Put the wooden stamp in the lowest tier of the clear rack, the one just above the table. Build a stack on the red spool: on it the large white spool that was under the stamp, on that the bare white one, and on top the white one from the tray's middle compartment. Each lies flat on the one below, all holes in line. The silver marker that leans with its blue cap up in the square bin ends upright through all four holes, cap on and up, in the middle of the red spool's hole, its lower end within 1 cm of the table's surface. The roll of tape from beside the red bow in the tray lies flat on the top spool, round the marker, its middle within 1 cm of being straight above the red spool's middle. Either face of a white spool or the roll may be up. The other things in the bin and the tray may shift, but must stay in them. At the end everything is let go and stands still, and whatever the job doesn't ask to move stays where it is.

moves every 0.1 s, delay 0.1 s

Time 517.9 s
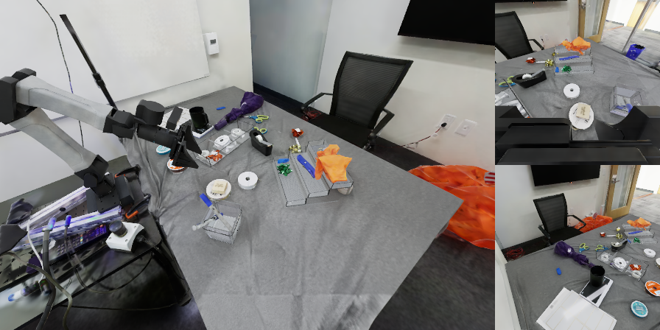C542 R451610379586551502501501400074

R493535485499506507500
R492533487499505507500
R492530488499504506500
R491528490499503507500
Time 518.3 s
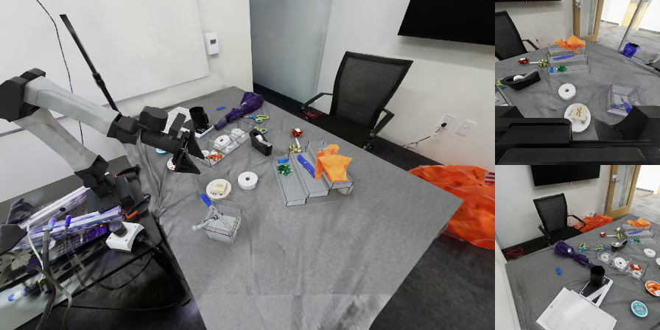C542 R453614376586551498497501400074

R490529491499503507500
R491528492499503507500
R491529491499503507500
R490528491499503507500
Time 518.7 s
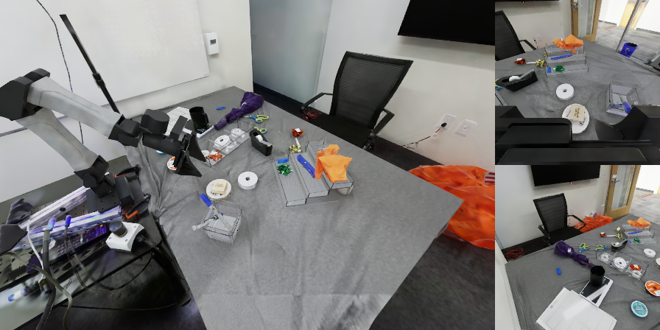C542 R454616375586551496495501400074

R489525493499503506500
R488524494499502506500
R488523495499502507500
R488523495499502507500
